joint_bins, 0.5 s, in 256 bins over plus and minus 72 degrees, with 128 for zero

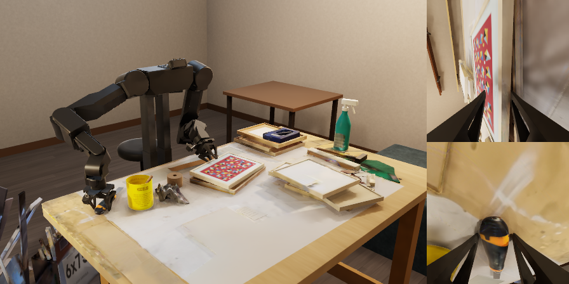R joints -19 71 35 -84 -100 -57 63, 308 -550 13, -3 6 -100, -82 -57 -1, 60. L joints -13 4 -28 128 -69 -54 -40, 310 32 50, 83 -10 -55, -56 -10 -82, 43. Camera 1662 -1186 806, -70 63 -34, 67 74 0

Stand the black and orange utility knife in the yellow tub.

128 128 128 127 128 127 127 0 127 124 125 128 133 133 122 112
